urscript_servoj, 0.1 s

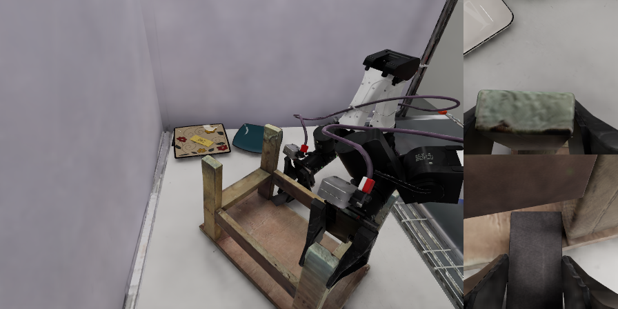R joints 28 103 35 45 2 2, 389 -97 41, 82 41 -39, 44 -90 -2, 37. L joints -26 95 78 -23 -60 -34, 432 247 229, 73 61 -32, 63 -77 -2, 48. Camera 583 472 644, -5 -79 -61, -100 6 0
servoj([0.4967, 1.7992, 0.6154, 0.7859, 0.0333, 0.0379]) # right
rq_move(144) # right
servoj([-0.4567, 1.6581, 1.3627, -0.3947, -1.0528, -0.5875]) # left
rq_move(112) # left

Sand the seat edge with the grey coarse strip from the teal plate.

servoj([0.5073, 1.7840, 0.6175, 0.7776, 0.0211, 0.0272]) # right
rq_move(255) # right
rq_move(240) # left
